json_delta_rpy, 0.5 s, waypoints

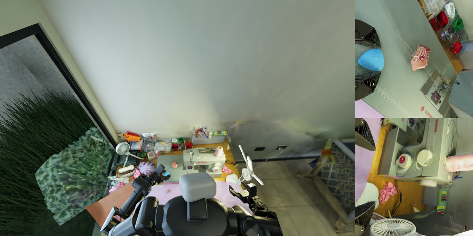R 269 -341 239, 78 21 -59, 27 -96 2, 92. L 378 200 99, 52 -44 -73, -65 -76 -1, 43. Camera -86 61 1338, 68 4 -73, 4 -100 -2

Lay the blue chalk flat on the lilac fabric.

{"left": {"position": {"x": -3.1, "y": 1.9, "z": 9.4}, "rotation": {"roll": 0.2, "pitch": 0.2, "yaw": -0.2}, "grip": 0.38}}
